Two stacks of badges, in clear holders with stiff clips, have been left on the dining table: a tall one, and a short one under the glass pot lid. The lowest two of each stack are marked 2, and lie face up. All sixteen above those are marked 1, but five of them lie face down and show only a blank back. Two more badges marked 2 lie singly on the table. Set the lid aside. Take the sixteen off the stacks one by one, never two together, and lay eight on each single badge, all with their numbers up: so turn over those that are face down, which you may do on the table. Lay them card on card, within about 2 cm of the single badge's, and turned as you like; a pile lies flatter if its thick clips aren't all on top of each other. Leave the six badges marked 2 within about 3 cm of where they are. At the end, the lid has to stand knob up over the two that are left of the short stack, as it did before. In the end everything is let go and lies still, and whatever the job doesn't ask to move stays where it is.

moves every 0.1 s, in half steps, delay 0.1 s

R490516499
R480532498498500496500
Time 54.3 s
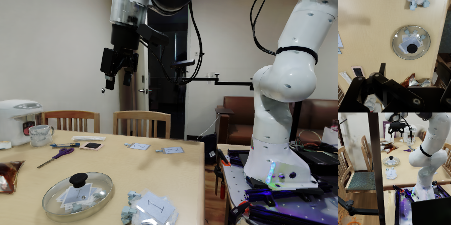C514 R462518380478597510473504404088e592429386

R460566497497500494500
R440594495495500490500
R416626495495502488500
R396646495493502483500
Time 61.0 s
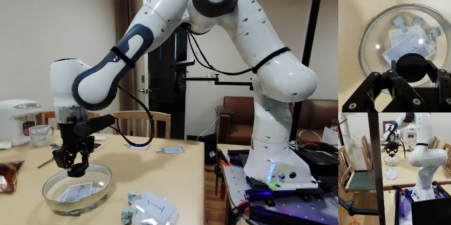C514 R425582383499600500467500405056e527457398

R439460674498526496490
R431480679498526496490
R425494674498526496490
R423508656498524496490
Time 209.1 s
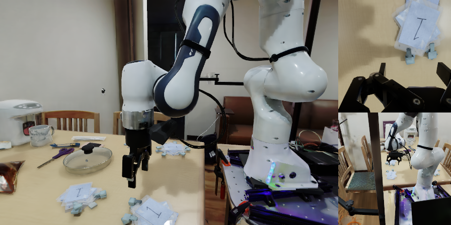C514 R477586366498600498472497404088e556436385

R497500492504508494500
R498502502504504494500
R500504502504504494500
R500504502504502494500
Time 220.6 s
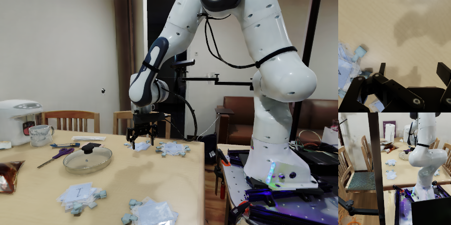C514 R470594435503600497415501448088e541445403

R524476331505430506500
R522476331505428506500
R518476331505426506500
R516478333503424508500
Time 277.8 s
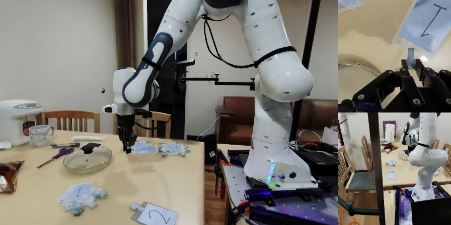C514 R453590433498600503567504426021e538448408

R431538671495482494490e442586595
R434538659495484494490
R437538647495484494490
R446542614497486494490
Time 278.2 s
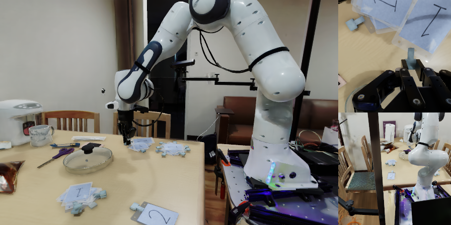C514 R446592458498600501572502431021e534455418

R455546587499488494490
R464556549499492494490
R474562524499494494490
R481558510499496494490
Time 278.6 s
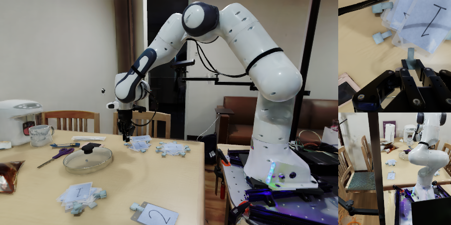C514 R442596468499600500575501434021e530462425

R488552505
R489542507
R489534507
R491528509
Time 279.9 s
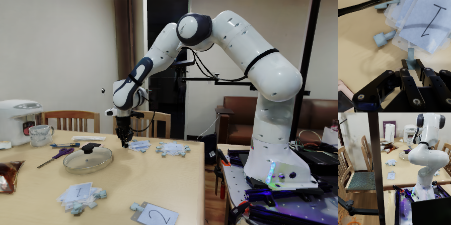C514 R440604469501600499576499435021e526469427

R502496500
R502494498
R502494498
R504496496
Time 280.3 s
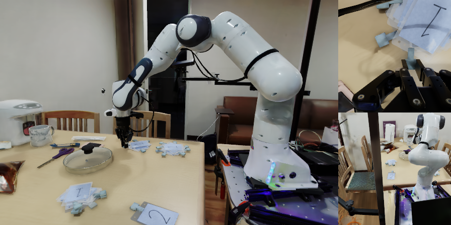C514 R440604469501600499576499435021e526470427

R504496496
R504496496
R504496496
R504496498
R504496498502502500540
R504496498502500500540
R504478498500500500540
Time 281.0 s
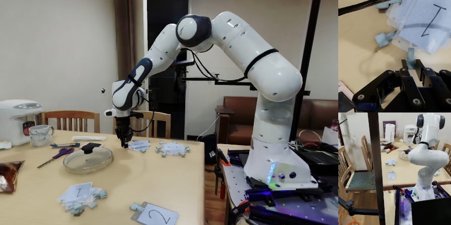C514 R440604469501600500576499435030e526469427

R504462496500500500540
R500444478500510500540
R498432458500522500540
R488442409500546500532
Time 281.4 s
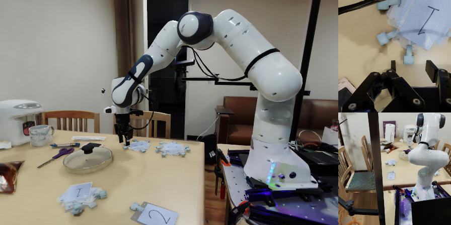C514 R439597467501600500571500430070e527465423

R483456368500566500523
R478470338500584500514
R477478325500592500505
R477482325500598502500
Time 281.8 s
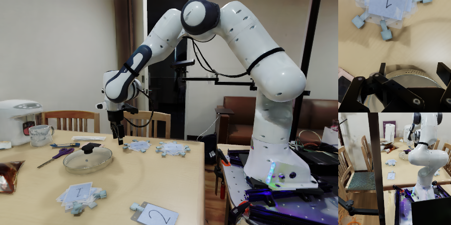C514 R435592446502600501544500410088e527460415

R478482332500600504500
R478484338500600504500
R475486339500602504500
R475492339500602504500
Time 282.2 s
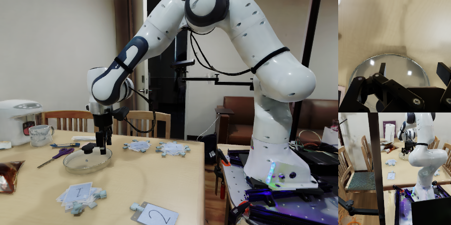C514 R431589419502600500496500400088e526457401

R476496337500602504500
R475500339500600504500
R475502343500598502500
R475502363500586502500
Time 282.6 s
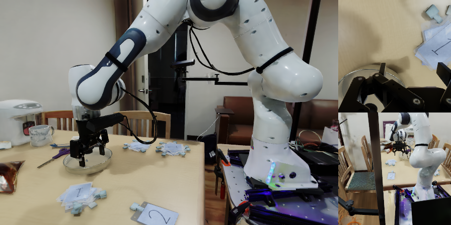C514 R428588390501600500443501418088e527457387

R474504383500576502500
R473506417500558502500
R473510444500544500500
R476514474500528500500
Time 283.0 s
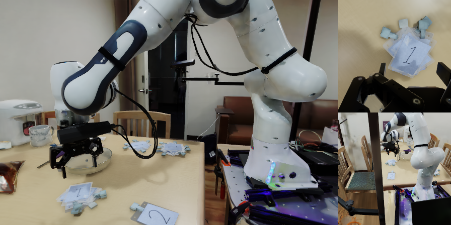C514 R427587376500600501422501437088e527457380

R479514490498516500500e482522495
R480514500498508500500e484520501
R482512500
R482512500
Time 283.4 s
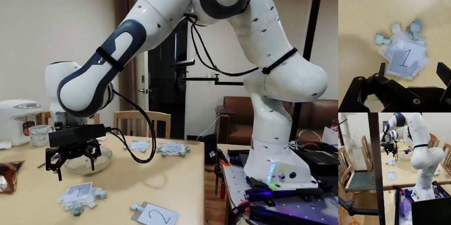C514 R427587375500600501420501441088e527458379

R484512501
R486512499
R490510497
R494506496
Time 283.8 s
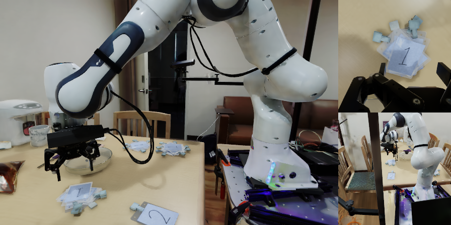C514 R425589376500600501419501441088e526459379

R499502494
R500498496
R502496498
R502496500
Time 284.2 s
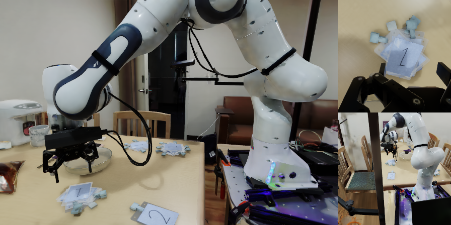C514 R424589375500600500419501442088e525460379

R504498502
R504498502
R504498500
R504498500
R504498500
R504498500
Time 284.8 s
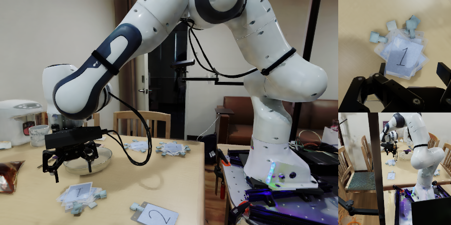C514 R424589375500600500419500441088e525460379

R513508483496494500460
R523518468494488499460
R539534441490480499460
R551546424486474501460
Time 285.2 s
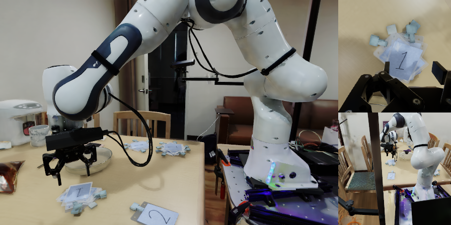C514 R427591371502600498422500437066e525460379

R546548428486474503467
R537546441490478505476
R521540468493486507486
R507536487497492508495
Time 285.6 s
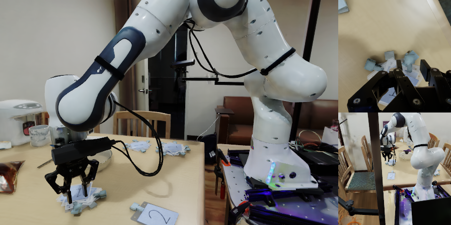C514 R434597360504600491431497428033e525461378

R498530500499498508500
R494526503499500506500
R492520503499500506500
R490518503499500506500
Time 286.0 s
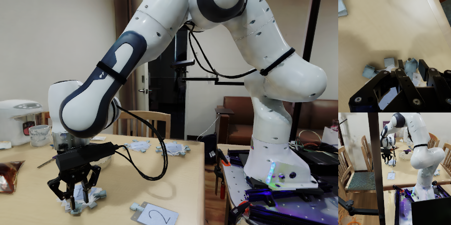C514 R435600359505599490432496427033e524461378

R488516503501502506500
R488516501501502506500
R488514501501502506500
R486514501501502508500
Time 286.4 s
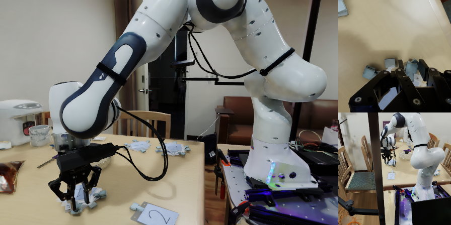C514 R435600359505599490432496427033e524462378

R486512501501502508500
R488512501501502506500
R492512501
R496508502
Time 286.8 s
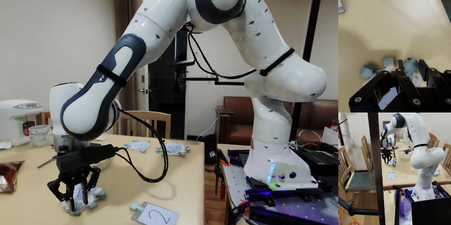C514 R434602360502600491432495427033e524462378

R498504500
hold
hold
hold
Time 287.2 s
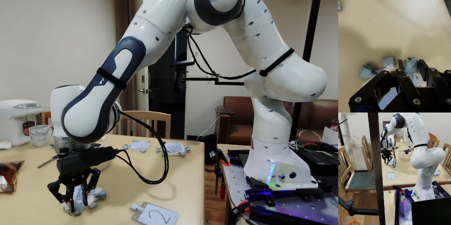C514 R434602360502600491432494427033e523463378

hold
hold
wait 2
R500496502
R500496502
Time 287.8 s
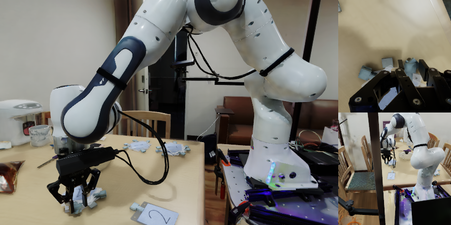C514 R434602360502600491431494428033e523463378

R500496504
R500496504
R500496504
R500496502
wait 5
R502502500500500500467
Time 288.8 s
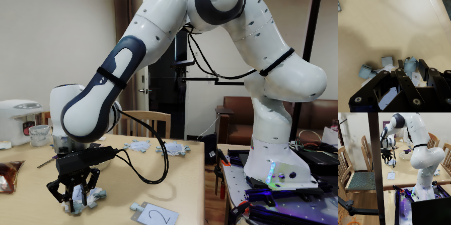C514 R433602360501600491431494427033e523463378

R502502500500500500467
R502502502500500500470
R502502502500500500479
R502502502500500500480
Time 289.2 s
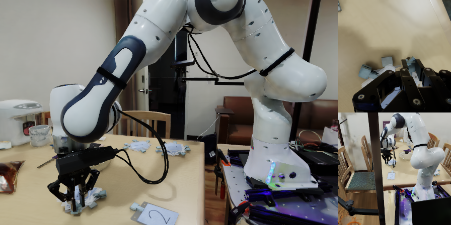C514 R433602360501600491431494427020e524462378

R502502500500500500480
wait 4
R502482500
R502464500
R505438514500502500490
R510416529500506498490
R522422576502514496490
R532434615504524496490
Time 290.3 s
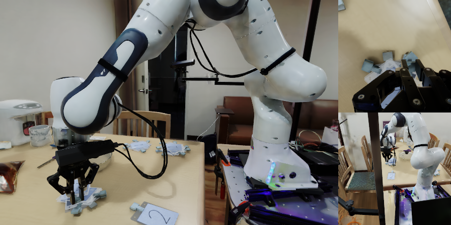C514 R433594363500600491430494429020e527458380

R541450652504530496490
R548462669504536494490
R550468675502538494490
R548470671502538496490
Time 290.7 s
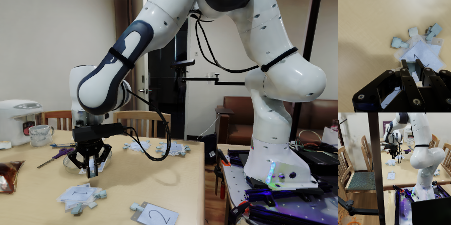C514 R438588388500600495419497442020e531452386

R546478666500538496490
R545484662500538498490
R541494662500540498490
R537502662502540500490
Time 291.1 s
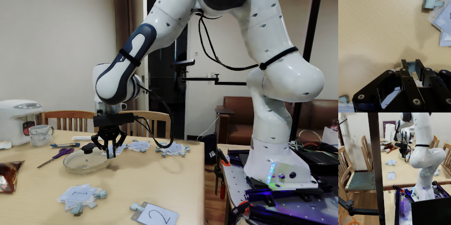C514 R444587415501600497409500458020e534449393

R533512661502540500490
R528520663502540502490
R521526654502538502490
R516532648504536502490
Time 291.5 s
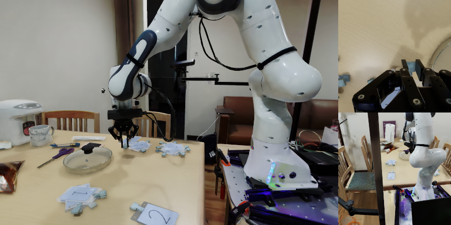C514 R452588440502600498403501478020e534450400

R502534623504528502490
R490534599504522504490e470536544
R481540565504514504490e469538536
R475544540502510504490
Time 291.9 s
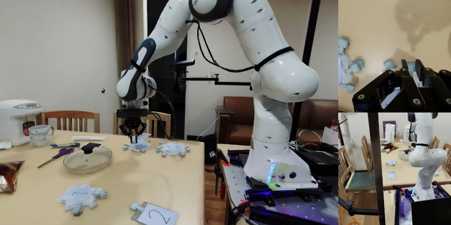C514 R457592456502600500400502490020e532452405

R472550520500506504490
R469552509
R469546507
R471540508
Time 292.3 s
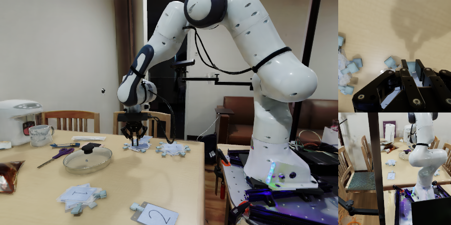C514 R457598458502600500400502493020e529456407

R471530508
R473524508
R473518508
R473514508
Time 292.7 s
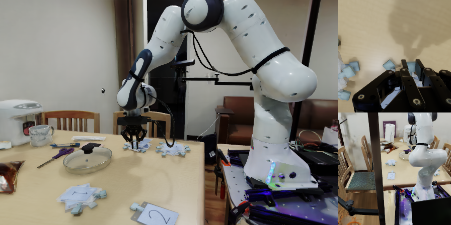C514 R457601458503600500400503493020e527458407

R473510508
R473508508
R475508508
R475510508
R479510506
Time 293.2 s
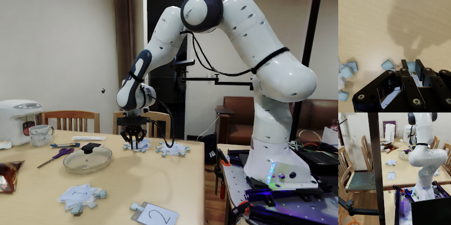C514 R455601458501600500400501493020e527458408

R486508505
R492504503
hold
hold
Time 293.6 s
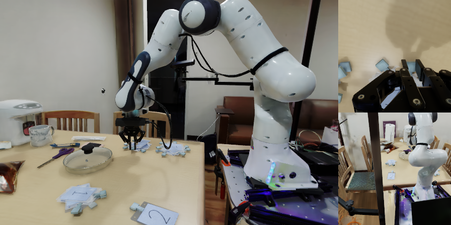C514 R453602459500600500400500494020e526460409

hold
R504498498
R504498498
R504498498
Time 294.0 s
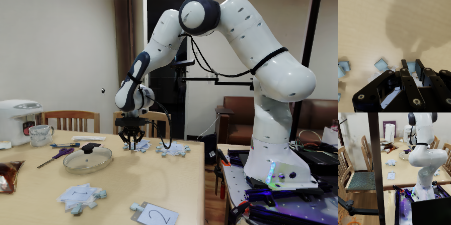C514 R453602459500600500400500493020e526460409

R504498498
R504498498
R504498498
R504498498
R504498498500500500540
R504496498500500500540
R504478498500500500540
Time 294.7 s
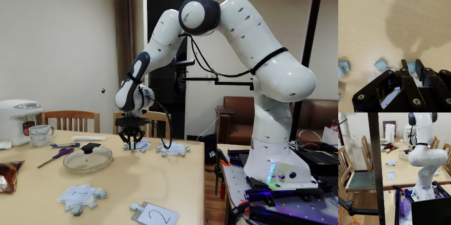C514 R453602459500600500400500493030e526460409

R504460498500500500540
R498442476500486500540
R494428453500474498540
R484436402500446496532
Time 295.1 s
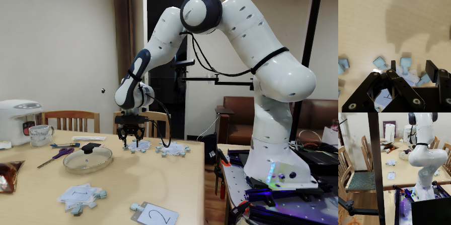C514 R451597458498600500401498489065e528457408

R477448362501424494523
R470462331502406494514
R469470321502398494505
R469476323502396494500
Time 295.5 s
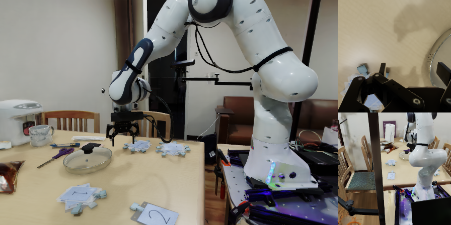C514 R443591432497600499417497444088e531453401

R468480329504394494500
R468484335504394494500
R465488339504394494500
R459492342504396494500
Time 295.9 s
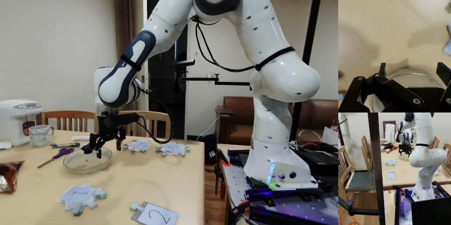C514 R438589407497600498452497412088e531452396

R455496346506398495500
R453502366506408495500
R456510384506418495500
R463514419506438495500
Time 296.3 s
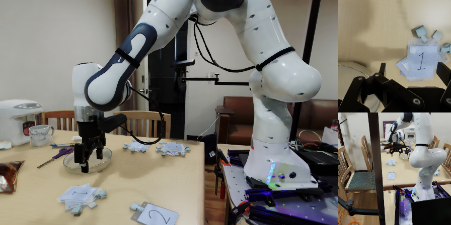C514 R432587383498600497498497400088e530453391

R468516447506454495500
R478514478508474495500
R484512497508486495500
R490510505506492495500
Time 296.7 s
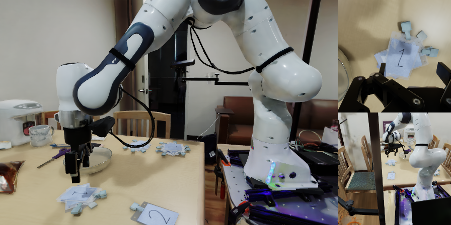C514 R429588376498600497516498401088e528456389

R491508507506496495500
R493506507506496495500
R493506507506498497500
R494506505
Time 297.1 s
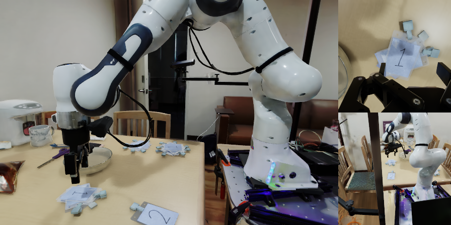C514 R429588376500600499519499402088e527457389

R498504502
hold
hold
hold
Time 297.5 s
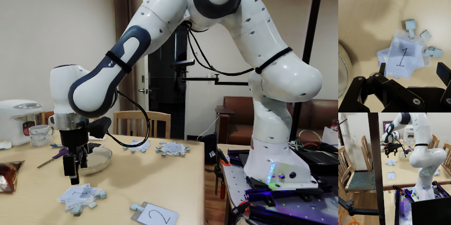C514 R428589376500600500519500402088e526458389

hold
hold
hold
hold
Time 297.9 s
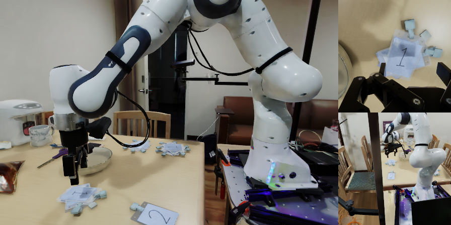C514 R428589376500600500518500402088e526458389

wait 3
R520508504496494500460
R538520505494488499460
R569540510490478499460
R593554512486468501460
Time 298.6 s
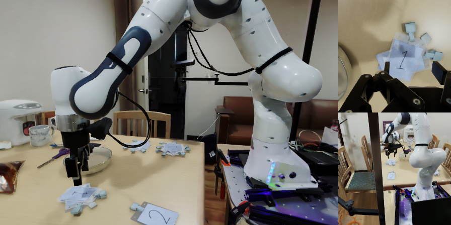C514 R432592377502600500522500402066e526457390

R594554510484468503467
R588546507484472503477
R560534501486482505486
R535524495488488505500
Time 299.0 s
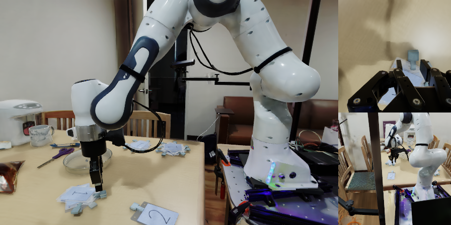C514 R444601380505600497535495406033e527456393

R515514489489494507500
R503508488491496507500
R499506488491498507500
R497504490492498505500
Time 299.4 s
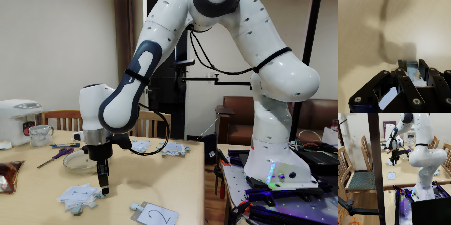C514 R446603380504600496537494407033e527456394

R497506490492498505500
R497506492492498505500
R497506492492500505500
R497506492492500505500
R495506492492500505500
R495506492494500505500
R495506492494500505500
R497506492494498505500
